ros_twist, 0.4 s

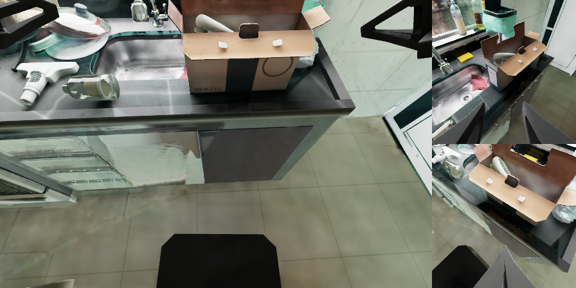R 492 -193 337, 58 51 -64, 66 -75 0, 0. L 489 251 365, 69 -62 -37, -67 -74 -1, 44. Base. Camera 217 25 491, 49 0 -87, 1 -100 1

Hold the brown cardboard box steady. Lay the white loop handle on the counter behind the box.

right_twist: {linear: {x: 0.000, y: 0.000, z: 0.000}, angular: {x: 0.00, y: 0.00, z: 0.00}}
right_gripper: {position: 0.000}
left_twist: {linear: {x: 0.000, y: 0.000, z: 0.000}, angular: {x: 0.00, y: 0.00, z: 0.00}}
left_gripper: {position: 0.044}
cmd_vel: {linear: {x: 0.049, y: 0.002}, angular: {z: -0.004}}
